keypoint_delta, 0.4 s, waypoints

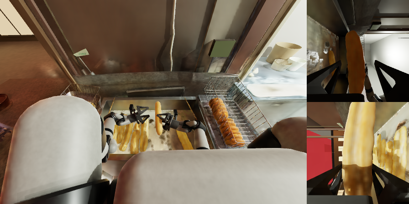R 24 600 408, -91 2 42, 2 100 -1, 68. L -51 594 458, 91 -1 42, 0 -100 -1, 88. Base. Camera 841, -1 73 68, 100 2 0

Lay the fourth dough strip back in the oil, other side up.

R499499500501503501500494501 L499503498500497503499506500 B500500500
